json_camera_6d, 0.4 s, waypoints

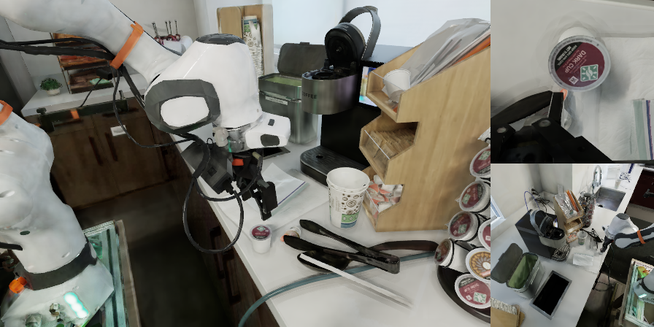R 24 93 608, 19 80 57, -51 -41 75, 74. Camera 479, -8 -87 -49
{"arm": {"position": [0.024, 0.093, 0.608], "rotation": [-0.837, 0.434, -0.332, -0.513, -0.413, 0.753], "gripper": 0.074}}

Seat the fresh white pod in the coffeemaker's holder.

{"arm": {"position": [0.024, 0.116, 0.583], "rotation": [-0.812, 0.472, -0.344, -0.539, -0.379, 0.752], "gripper": 0.074}}
